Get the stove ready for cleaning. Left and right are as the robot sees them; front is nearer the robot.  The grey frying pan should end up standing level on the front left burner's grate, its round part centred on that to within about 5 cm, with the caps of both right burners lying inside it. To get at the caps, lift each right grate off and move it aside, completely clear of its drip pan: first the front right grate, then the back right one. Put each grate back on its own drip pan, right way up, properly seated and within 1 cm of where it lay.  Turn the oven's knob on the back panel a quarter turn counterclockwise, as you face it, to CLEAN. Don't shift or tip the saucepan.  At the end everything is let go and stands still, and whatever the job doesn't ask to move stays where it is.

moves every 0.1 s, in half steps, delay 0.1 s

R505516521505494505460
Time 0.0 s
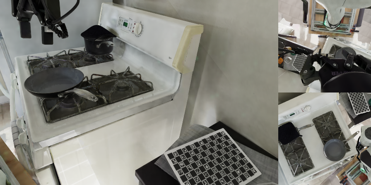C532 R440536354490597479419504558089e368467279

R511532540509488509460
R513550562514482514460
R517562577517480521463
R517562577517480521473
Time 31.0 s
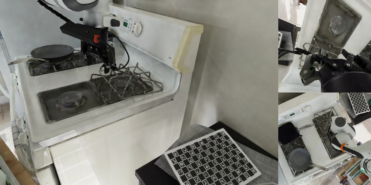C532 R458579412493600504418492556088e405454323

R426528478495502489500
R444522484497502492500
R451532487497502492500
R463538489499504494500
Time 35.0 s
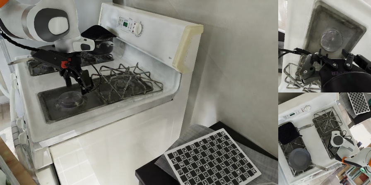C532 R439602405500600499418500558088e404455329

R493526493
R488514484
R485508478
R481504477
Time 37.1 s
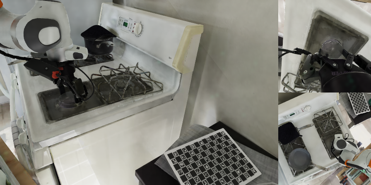C532 R434605398500600500418501557088e403454327

hold
R501500504
R501500506
R503500506
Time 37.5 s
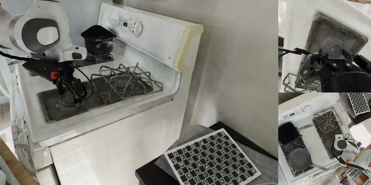C532 R434605398500600500418500558088e402454326

R503500506
R503500506
R503500506
R501502506
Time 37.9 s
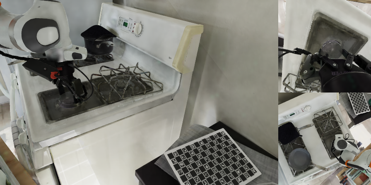C532 R434605398500600500419500558088e402454326

R501502504
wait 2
R500504500
R500504500
R500504500498498502460
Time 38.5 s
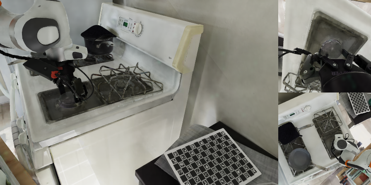C532 R434605398500600500419500558088e402454326

R500504500498498502460
R500502500498498502460
R498502498498498502460
R498502498498500502460
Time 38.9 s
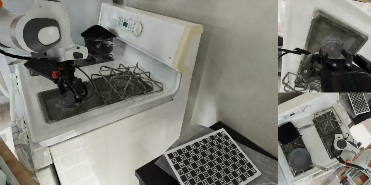C532 R434605399500600500418500558086e403454326

R497502495
R497502495
R497502495
R497502495
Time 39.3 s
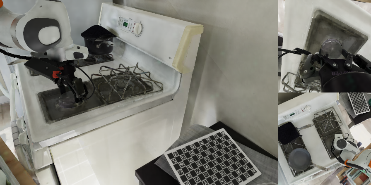C532 R434605399500600500418500558086e403454327

R497502495
R497502495
R499502496
R499502496
R499502496
R499502496
R499502496
R499502496
R499502496
R499502496
R499502496
R499502496
R499502496
R498474498
R498444498
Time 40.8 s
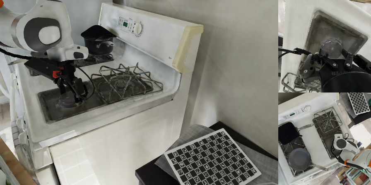C532 R434605399499600499418500558086e402454325

R495400505502498498490
R497360522506496497490
R482348560513490494490
R464356588517486494490
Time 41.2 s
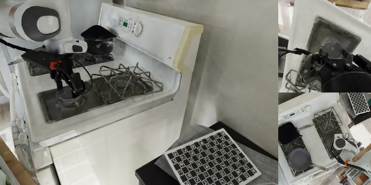C532 R432594399497600496418500557086e399453319

R454388599517484494490
R450420598515484494490
R456440595513486494490
R474458571511492495490
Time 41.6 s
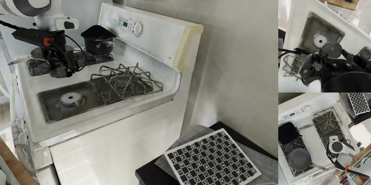C532 R424582412499600503413498549086e395453314

R475462575510492497490
R473462581510492497490
R465458594511490495490
R473464581511492495490
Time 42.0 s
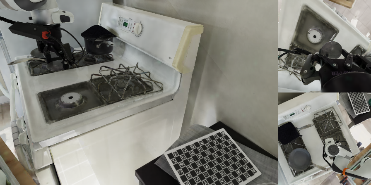C532 R419579420499600506410496544086e396453317

R470466585510494497490
R469470591510496497490
R464468602510494497490
R472472585511498495490
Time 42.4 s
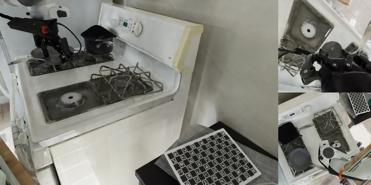C532 R413577430498600508408495538086e397454322

R471476591511498495490
R471480595511498495490
R467480606511498495490
R477480592511500493490
